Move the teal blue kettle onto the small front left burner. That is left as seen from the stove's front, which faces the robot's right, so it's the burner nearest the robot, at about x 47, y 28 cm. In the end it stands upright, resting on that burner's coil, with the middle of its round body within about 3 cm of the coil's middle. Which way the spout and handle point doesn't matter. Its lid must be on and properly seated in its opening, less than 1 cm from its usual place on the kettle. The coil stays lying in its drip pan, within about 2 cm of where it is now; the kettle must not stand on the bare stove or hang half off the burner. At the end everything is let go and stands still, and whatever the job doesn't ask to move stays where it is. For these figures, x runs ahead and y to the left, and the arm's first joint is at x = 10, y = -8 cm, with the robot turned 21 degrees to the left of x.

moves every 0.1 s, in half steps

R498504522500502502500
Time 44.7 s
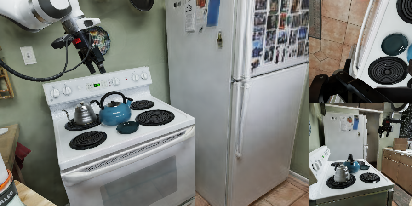C520 R440542450524597509434510574088e370461338

R495510546
R488518591498506508500
R484526631498508510500
R482532660497510514500
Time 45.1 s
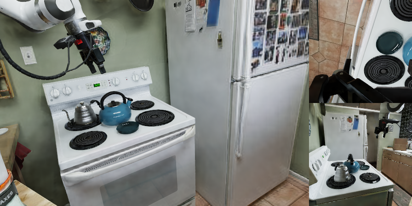C520 R437543460522597508435508576088e374460346

R485538675497512516500
R489538677495512515500
R489538675493512515500
R490536671491512515500
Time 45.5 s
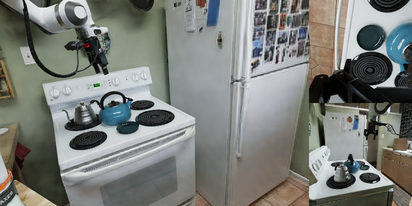C520 R434549485516598508438504579088e387462367

R488532671491514515500
R488532669491514515500
R488534669491514515500
R489544667491514515500
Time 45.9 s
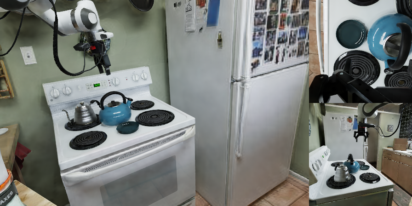C520 R431554508509599505442501582088e399472388

R489554665491514513500
R492576649493512513500
R496592632493512513500
R502590590494512509500
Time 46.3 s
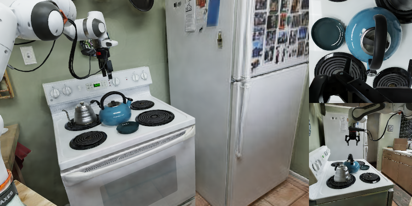C520 R428566528502600503446499584088e405489407

R507578556495510507500
R509544528495508503500
R508512510496504499500
R506492501
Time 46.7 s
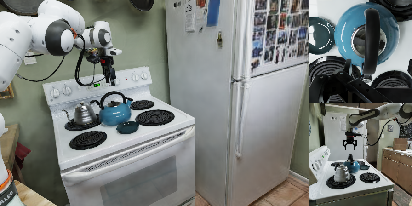C520 R429575534499600502449497586088e407499415

R503486496495502497500
R501490494495502497500
R504494493495502497500
R503500495
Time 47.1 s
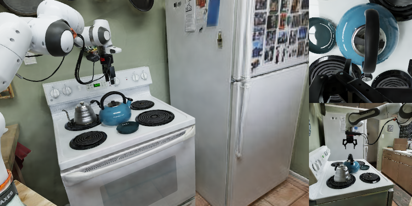C520 R428573534499600501449499586088e407499415

R505502497
R502502498
hold
hold
